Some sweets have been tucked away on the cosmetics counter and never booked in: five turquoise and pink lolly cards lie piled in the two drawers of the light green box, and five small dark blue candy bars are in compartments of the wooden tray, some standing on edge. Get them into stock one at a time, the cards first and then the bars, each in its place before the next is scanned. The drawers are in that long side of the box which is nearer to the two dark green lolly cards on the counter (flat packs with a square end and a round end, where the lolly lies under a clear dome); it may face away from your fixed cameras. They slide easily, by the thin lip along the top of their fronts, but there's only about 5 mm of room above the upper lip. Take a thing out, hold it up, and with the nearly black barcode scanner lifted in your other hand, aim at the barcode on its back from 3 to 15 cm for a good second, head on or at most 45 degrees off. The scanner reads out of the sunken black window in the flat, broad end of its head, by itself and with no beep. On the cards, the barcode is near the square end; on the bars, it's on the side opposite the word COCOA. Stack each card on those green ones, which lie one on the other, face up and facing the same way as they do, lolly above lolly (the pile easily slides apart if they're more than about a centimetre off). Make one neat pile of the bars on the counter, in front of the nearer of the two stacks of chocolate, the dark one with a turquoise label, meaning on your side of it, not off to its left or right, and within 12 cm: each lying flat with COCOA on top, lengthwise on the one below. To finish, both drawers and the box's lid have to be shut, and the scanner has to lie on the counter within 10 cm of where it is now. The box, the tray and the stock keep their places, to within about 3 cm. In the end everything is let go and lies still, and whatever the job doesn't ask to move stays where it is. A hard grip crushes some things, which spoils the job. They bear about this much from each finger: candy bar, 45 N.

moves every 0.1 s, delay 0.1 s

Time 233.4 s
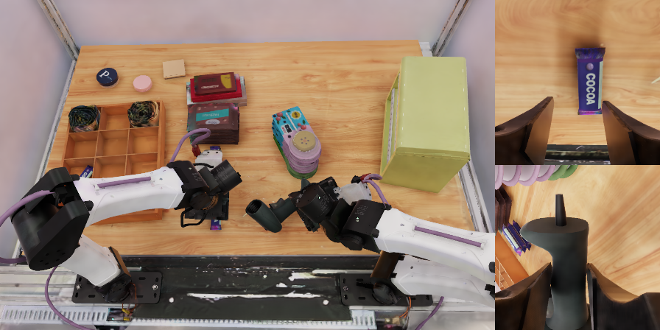C561 R522718346485570570543568441035 L470730342500593538600501498049

L506486509504495496500
L508486509504495496500
L508487508503496496500
L506489506503498496500
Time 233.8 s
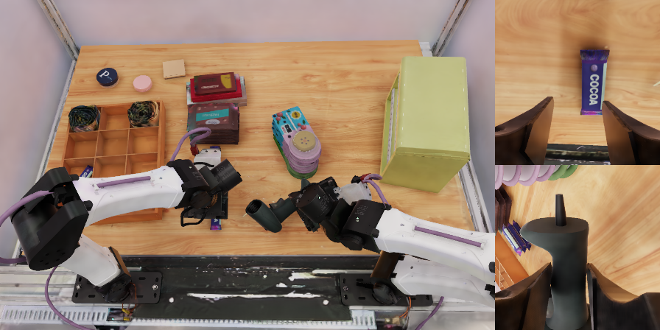C561 R522718346485570570543568441035 L471728344500592540600500501049

L503494503
L500497500
L500498500
hold
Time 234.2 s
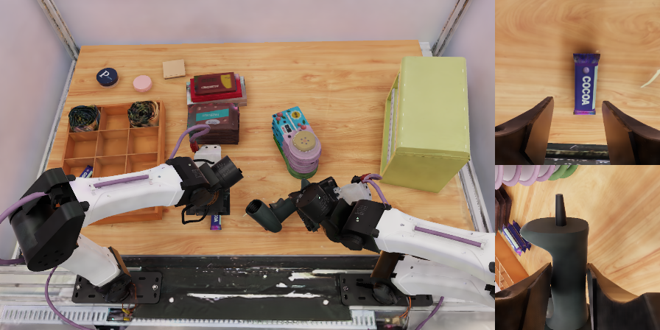C561 R522718346485570570543568441035 L472727345502591541600497502049

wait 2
L500502499
L500502499
L500502499
L499502500
hold
L504507500
L509512500
